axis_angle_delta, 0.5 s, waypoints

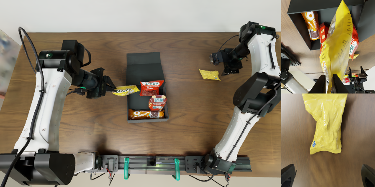R 458 -362 96, 1 8 -100, 100 4 1, 77. L 278 152 248, 4 -59 -81, 100 -5 8, 8. Camera 68 38 792, 33 2 -94, 1 -100 -2

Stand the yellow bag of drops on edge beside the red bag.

right gripper: 7.6
left position: 0.8 -4.9 -0.3; rotation: -0.67 0.69 -0.28 12.7; gripper: 0.0
